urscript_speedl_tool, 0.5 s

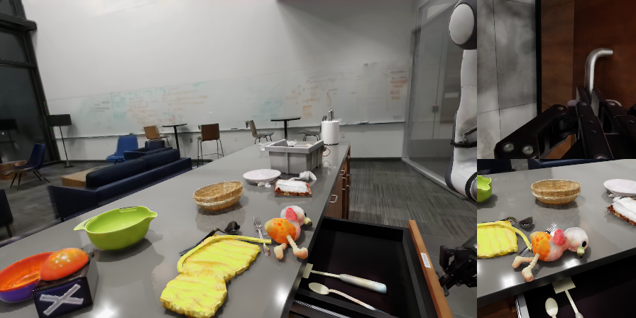R 522 504 540, -57 81 11, -73 -57 38, 9. Camera 404, -2 21 98, 100 8 0

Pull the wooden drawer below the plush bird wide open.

speedl(in_tool([-0.001, 0.000, -0.001, 0.00, 0.00, 0.00]), a=5)
rq_move(254)
